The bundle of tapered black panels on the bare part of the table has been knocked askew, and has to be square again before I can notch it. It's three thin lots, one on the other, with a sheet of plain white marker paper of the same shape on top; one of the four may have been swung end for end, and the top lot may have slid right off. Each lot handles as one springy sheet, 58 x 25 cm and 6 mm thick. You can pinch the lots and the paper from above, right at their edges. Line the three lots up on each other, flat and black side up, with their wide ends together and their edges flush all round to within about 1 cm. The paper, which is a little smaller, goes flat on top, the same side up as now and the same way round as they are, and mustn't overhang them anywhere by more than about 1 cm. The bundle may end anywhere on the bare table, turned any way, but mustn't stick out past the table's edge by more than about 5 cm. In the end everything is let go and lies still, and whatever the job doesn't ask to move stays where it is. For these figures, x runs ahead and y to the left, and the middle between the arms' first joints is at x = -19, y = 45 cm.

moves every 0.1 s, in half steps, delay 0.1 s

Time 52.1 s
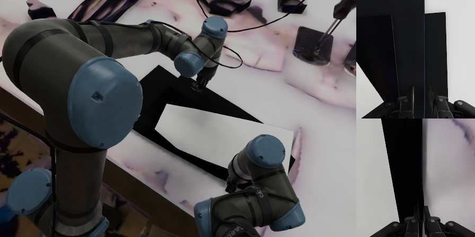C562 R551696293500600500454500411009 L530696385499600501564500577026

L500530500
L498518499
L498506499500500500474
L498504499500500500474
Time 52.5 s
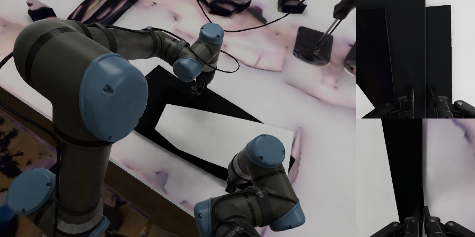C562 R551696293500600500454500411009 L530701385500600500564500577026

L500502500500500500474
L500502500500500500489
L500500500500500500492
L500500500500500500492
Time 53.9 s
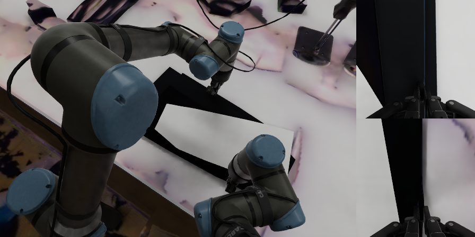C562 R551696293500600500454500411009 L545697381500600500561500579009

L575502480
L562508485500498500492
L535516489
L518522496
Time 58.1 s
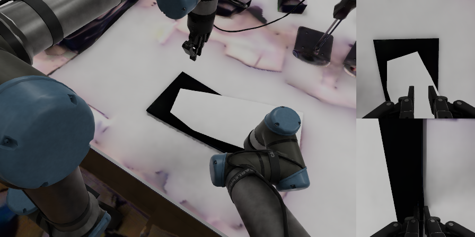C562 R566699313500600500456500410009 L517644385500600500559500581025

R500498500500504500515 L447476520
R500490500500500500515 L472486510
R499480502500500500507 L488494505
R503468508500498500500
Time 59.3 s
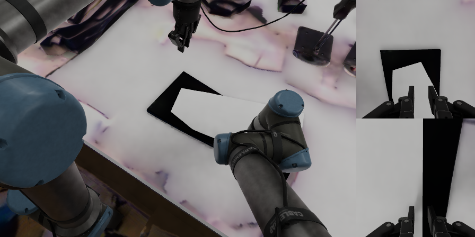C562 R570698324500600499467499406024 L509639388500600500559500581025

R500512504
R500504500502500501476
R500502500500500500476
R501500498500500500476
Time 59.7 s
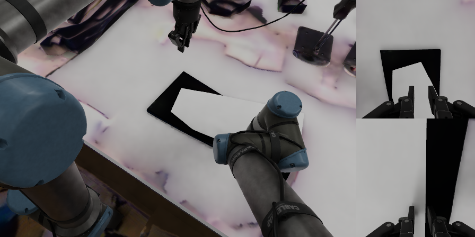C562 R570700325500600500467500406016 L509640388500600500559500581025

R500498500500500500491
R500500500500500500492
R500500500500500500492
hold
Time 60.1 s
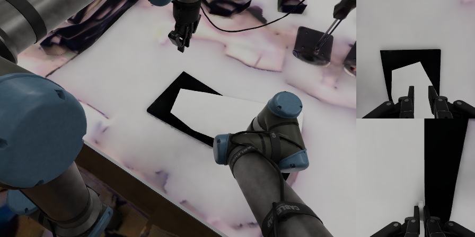C562 R570700325500600500467500406009 L509640388500600500559500581025

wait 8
R500492500
R500482500
R500474500
R502470501
R506480501500492500492
R512490502500486500492
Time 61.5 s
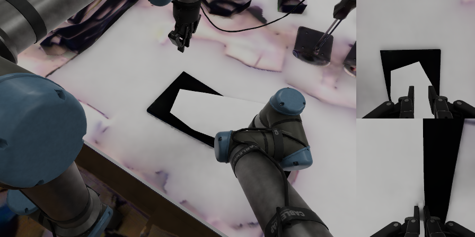C562 R570695325500600500467500405009 L509639388500600500559500581025

R523500503500474500492
R529502506500466500492
R540504514500452500492
R545504521500442500492
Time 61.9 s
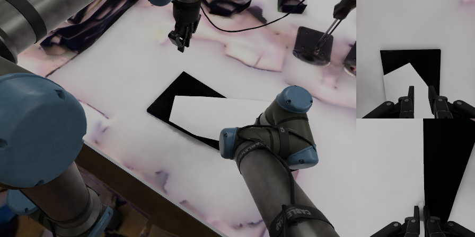C562 R574694326500600500484500401009 L509639388500600500559500581025

R553502536500428500492
R551502544498422499492
R548502561498414499492
R542504567498414499492
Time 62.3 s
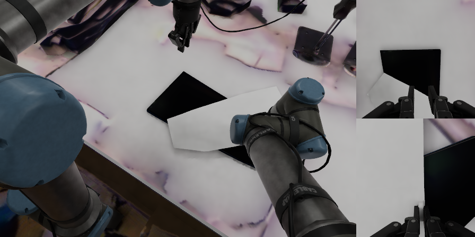C562 R583694333500600501529500404009 L509639388500600500559500581025

R529504578500410500492
R518504583500412500492
R500504588500410500492
R491502592498412499492
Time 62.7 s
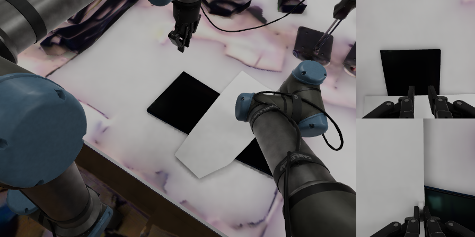C562 R588694348500600501576500435009 L509639388500600500559500581025

R471502591498410499492
R459504592498410499492
R443504585497410501492
R433504582498410499492
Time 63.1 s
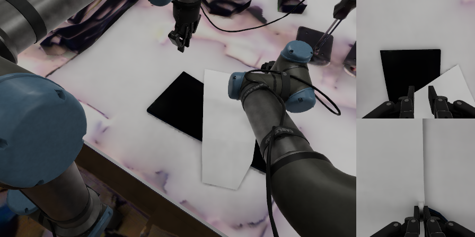C562 R584694363500600501598500479009 L509639388500600500559500581025

R419504571500412500492
R412506562500412500492
R409504550499418502492
R409504541498422499492
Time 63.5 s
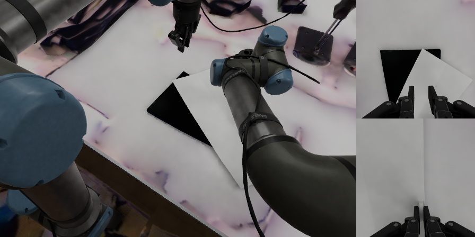C562 R569694378500600501591500541009 L509639388500600500559500581025

R419504526498436499492
R426504518498444499492
R446504508500460500492
R457504505500468500492
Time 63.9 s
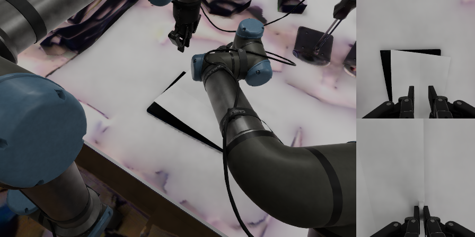C562 R554694383500600500568500574009 L509639388500600500559500581025

R475510501500482500492
R482510500500488500492
R492520498
R496526498
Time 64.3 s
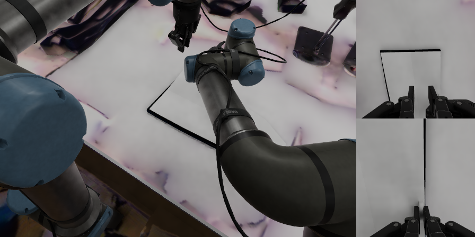C562 R550695384500600501559499581009 L509639388500600500559500581025

R499524497
R499520497
R499512497
R499510497
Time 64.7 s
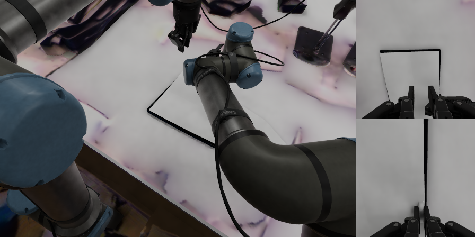C562 R550698384500600501558499581009 L509639388500600500559500581025

R499506497
R499506497
R499504497
R499504497
R499504497
hold
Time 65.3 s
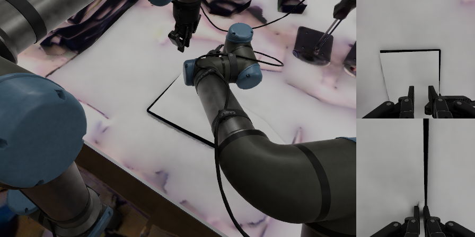C562 R549699384500600501558500581009 L509639388500600500559500581025

hold
hold
hold
hold
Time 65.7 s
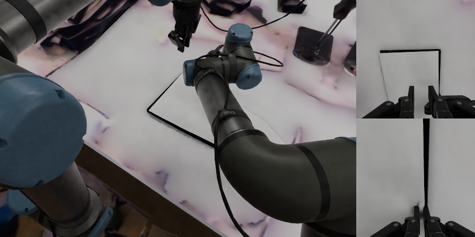C562 R549699383500600501558500581009 L509639388500600500559500581025

hold
hold
hold
hold
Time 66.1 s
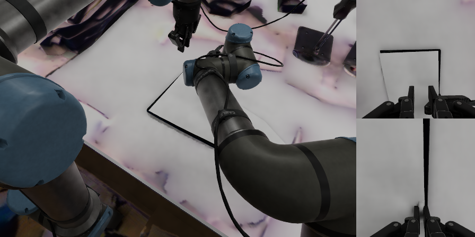C562 R549699383500600500558500581009 L509639388500600500559500581025

hold
R500500500500502500492
R500500500500504500492
hold
R498500499500504500492
hold
R498500499500504500516
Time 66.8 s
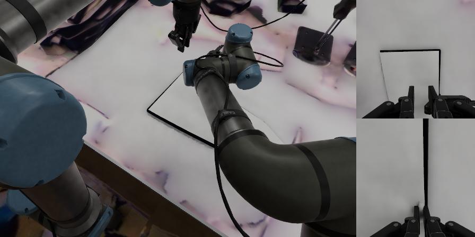C562 R549699383500600500560500580009 L509639388500600500559500581025

R499498502500502500516
R503476499500502500516
R506456497500500500507
R516404490
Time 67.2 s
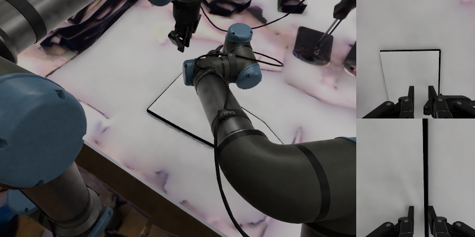C562 R549698383500600500560500580025 L509639388500600500559500581025

R527366487
R533350483
R533362483
R531386484
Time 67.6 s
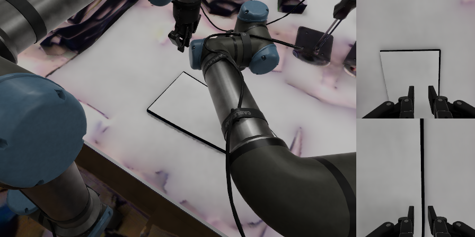C562 R554676380500600500560500580025 L509639388500600500559500581025

R525400486
R515442492
R508470497
R504494500
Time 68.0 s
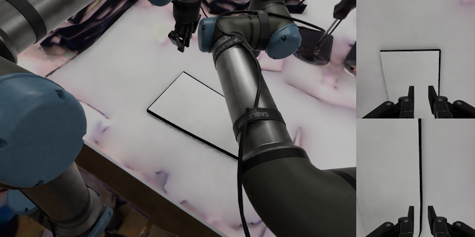C562 R557661378500600500560500580025 L509639388500600500559500581025

R504494500
R503494499
R502494501
R502494501
R502496501
hold
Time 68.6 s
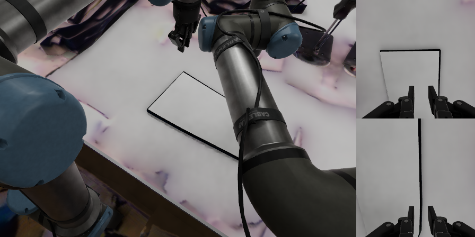C562 R557661378500600500560500580025 L509639388500600500559500581025

hold
hold
hold
hold
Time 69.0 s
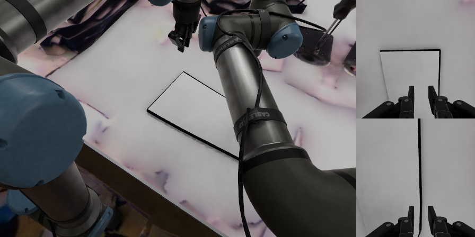C562 R558660378500600500560500580025 L509639388500600500559500581025

hold
hold
hold
hold
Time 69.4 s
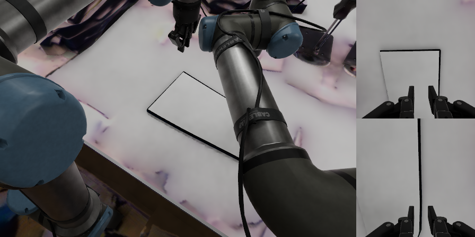C562 R558660378500600500560500580025 L509639388500600500559500581025

hold
hold
hold
hold
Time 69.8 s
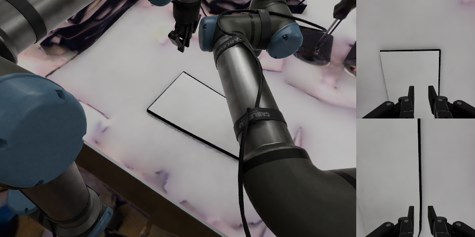C562 R558660378500600500560500580025 L509639388500600500559500581025

done
